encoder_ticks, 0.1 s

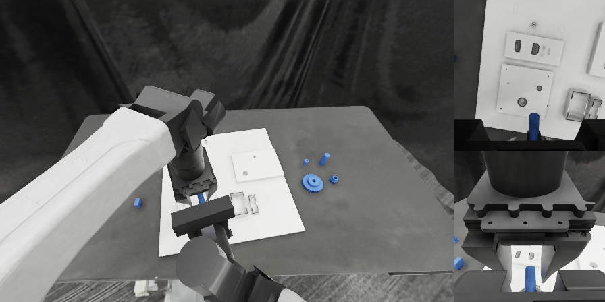R joints 55 94 43 31 38 13, 325 42 103, 93 25 -27, 26 -97 0, 11. L joints -30 119 115 -79 -8 -45, 338 49 133, 17 6 -98, 27 -96 -2, 35. Camera 157 -11 544, 61 -2 -79, -6 -100 -2
2671,3119,2541,2396,2482,2194,11,1709,3397,3355,1144,1957,1540,35

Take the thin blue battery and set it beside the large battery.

2671,3119,2541,2396,2482,2194,0,1712,3385,3310,1210,1949,1544,36
